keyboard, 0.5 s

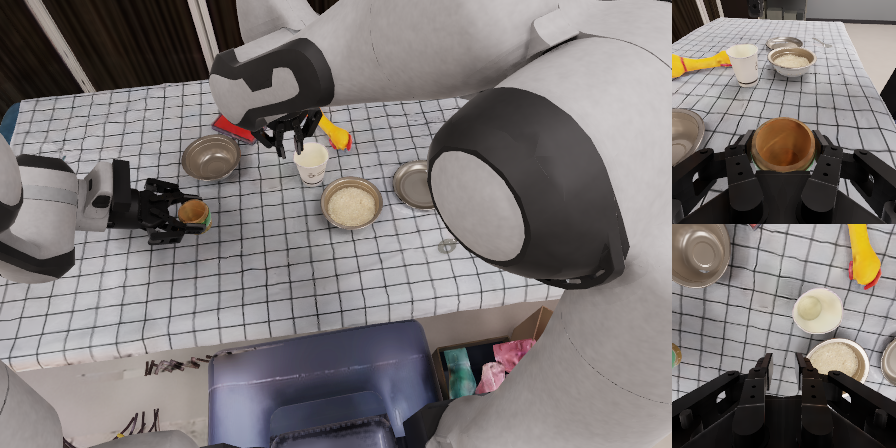R -88 636 538, 0 100 0, 94 0 34, 24. L -274 719 439, 82 53 23, 27 0 -96, 55. Camera 819, 0 87 50, 100 0 0

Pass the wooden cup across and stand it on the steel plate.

L> d92 r12 w52 q2 x40
